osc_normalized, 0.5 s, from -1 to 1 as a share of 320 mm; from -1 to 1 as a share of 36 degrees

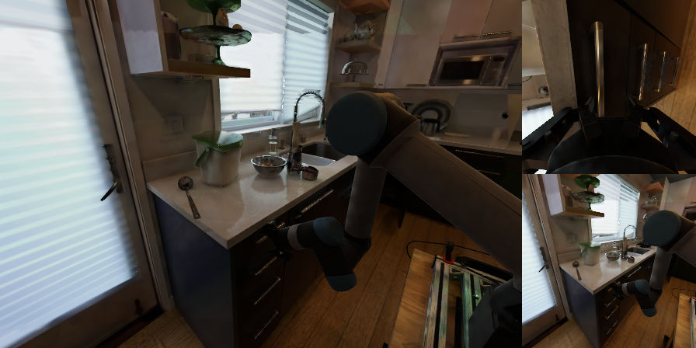R 631 112 -87, 79 0 -61, -61 0 -79, 64. Camera 238 585 432, 62 -69 -37, -74 -67 2

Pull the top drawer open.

[-0.018, -0.001, -0.010, 0.000, 0.000, 0.000, -0.50]
